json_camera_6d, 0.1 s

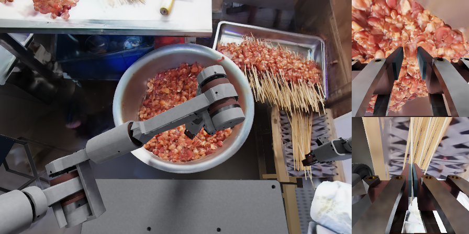R 462 161 637, 5 45 89, 100 -7 -3, 2. L 64 45 592, 2 34 94, -65 72 -25, 23. Camera 953, -2 -35 -94
{"right": {"position": [0.462, 0.161, 0.637], "rotation": [-0.048, -0.891, 0.451, 0.997, -0.068, -0.027], "gripper": 0.002}, "left": {"position": [0.064, 0.045, 0.592], "rotation": [0.763, 0.602, -0.236, -0.647, 0.721, -0.249], "gripper": 0.023}}

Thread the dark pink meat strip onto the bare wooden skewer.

{"right": {"position": [0.438, 0.170, 0.608], "rotation": [-0.196, -0.850, 0.489, 0.966, -0.252, -0.052], "gripper": 0.000}, "left": {"position": [0.041, 0.024, 0.583], "rotation": [0.801, 0.558, -0.216, -0.598, 0.759, -0.258], "gripper": 0.017}}
